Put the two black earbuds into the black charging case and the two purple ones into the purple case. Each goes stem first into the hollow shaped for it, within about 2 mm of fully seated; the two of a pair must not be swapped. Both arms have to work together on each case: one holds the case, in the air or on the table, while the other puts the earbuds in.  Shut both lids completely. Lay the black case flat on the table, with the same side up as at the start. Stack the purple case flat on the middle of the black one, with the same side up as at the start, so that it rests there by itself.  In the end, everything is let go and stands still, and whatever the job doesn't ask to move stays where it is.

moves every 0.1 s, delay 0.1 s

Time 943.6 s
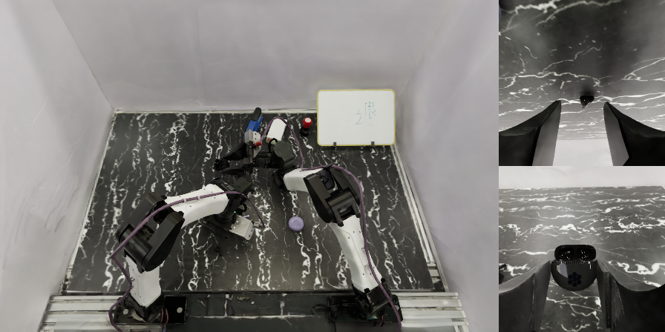C557 R477717388401489499499500600049 L468741348482598511460503409047

L496510497497499502500
L496510497497499502500
L496509497498499502500
L498506497
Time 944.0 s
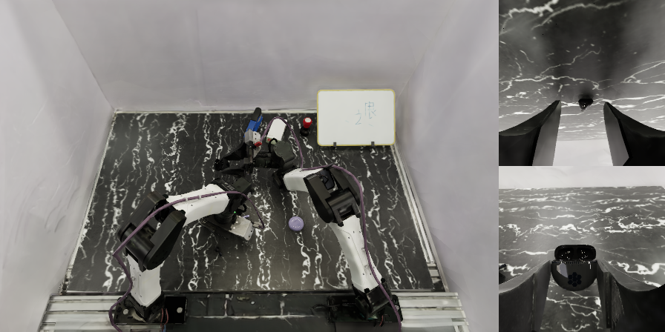C557 R477717388401489499499500600049 L467743347481598510460501408047

L499502498
hold
hold
hold
L500500500500500500463
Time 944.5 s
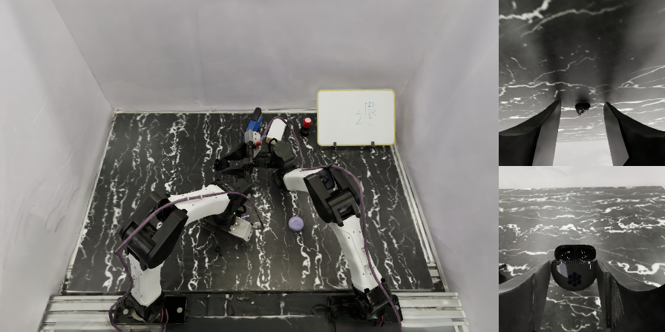C557 R477717388401489499499500600049 L467744347480598509460500408047

L500500500500500500463
L500500500500500500473
L500500500500500500495
L500500500500500500495
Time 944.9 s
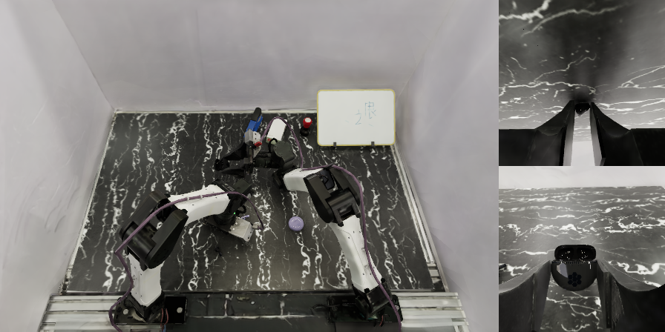C557 R477717388401489499499500600049 L467744347480598509460500408015

L500500500500500500495
L500485501501497499505
L499470502502494499500
L499460502502491498500
L500448507505485496500
L499441508508480494500
L497440507508475494500
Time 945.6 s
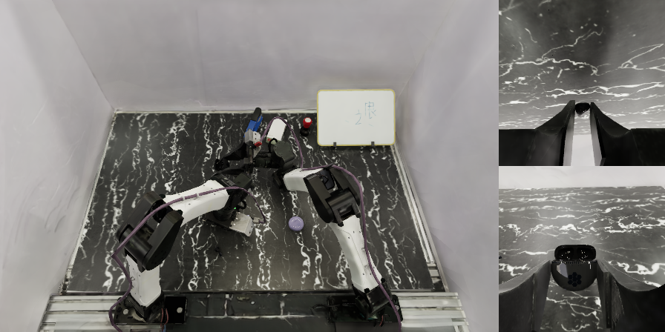C557 R477717388401489499499500600049 L467737348480598509467502406015

L494440505507473494500
L495455502505480496500
L493455501504479496500
L493453500504478495500
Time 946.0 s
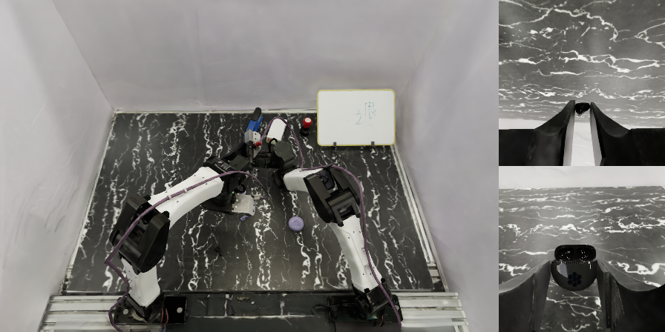C557 R477717388401489499499500600049 L466723351483598512488510401015

L495458501504482495500
L495454504506480494500
L494454501504479495500
L495459501504482495500
